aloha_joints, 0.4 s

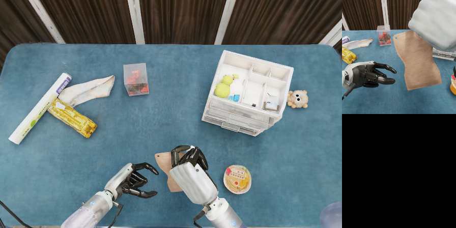R joints 49 -98 -9 -104 -84 95 -106, 374 -70 251, 75 3 -66, 32 86 40, 15, tips -20 101 110, -38 116 135, -37 82 86, -50 86 73, -62 84 60. L joints -53 -90 3 -112 34 60 -37, 296 29 125, -2 -100 -6, 88 1 -48, 60, tips 6 88 127, 22 138 143, 25 85 86, 40 87 72, 54 84 62. Camera 232 -14 857, 36 0 -93, 4 -100 1
[-0.925, -1.577, 0.052, -1.955, 0.597, 1.039, -0.650, 0.58, 0.006, 0.088, 0.127, 0.022, 0.138, 0.143, 0.025, 0.085, 0.086, 0.040, 0.087, 0.072, 0.054, 0.084, 0.062, 0.848, -1.705, -0.151, -1.817, -1.461, 1.657, -1.850, 0.14, -0.020, 0.101, 0.110, -0.038, 0.116, 0.135, -0.037, 0.082, 0.086, -0.050, 0.086, 0.073, -0.062, 0.084, 0.060]

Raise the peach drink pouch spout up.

[-0.959, -1.657, 0.023, -1.933, 0.547, 1.082, -0.614, 0.55, 0.006, 0.088, 0.127, 0.022, 0.138, 0.143, 0.025, 0.085, 0.086, 0.040, 0.087, 0.072, 0.054, 0.084, 0.062, 0.846, -1.704, -0.153, -1.820, -1.465, 1.661, -1.851, 0.00, -0.020, 0.101, 0.110, -0.038, 0.116, 0.135, -0.037, 0.082, 0.086, -0.050, 0.086, 0.073, -0.062, 0.084, 0.060]
